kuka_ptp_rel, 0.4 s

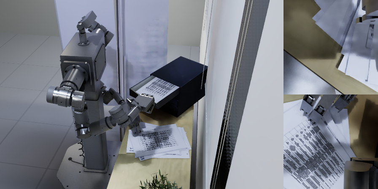R joints -99 116 -112 126 44 -74 122, 338 -78 232, -13 23 -96, -77 -63 -4, 121, tips -60 -29 152, -101 -168 146, -75 -185 143, -6 -90 64. L joints -53 -110 -79 84 -93 -45 -33, 246 -12 37, -10 -5 -99, 88 -46 -7, 95, tips -60 62 142, -80 167 130, -60 197 128, -11 105 32. Camera 491 -1561 1374, -8 82 -56, 99 10 0

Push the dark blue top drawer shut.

R: PTP_REL {A1 1.73, A2 1.07, A3 -1.99, A4 -3.82, A5 -1.93, A6 2.80, A7 0.09}
R: GRIP(123.9)
R: SET_middle({middle_x -1.1, middle_y -1.7, middle_z -0.3})
L: GRIP(95.6)
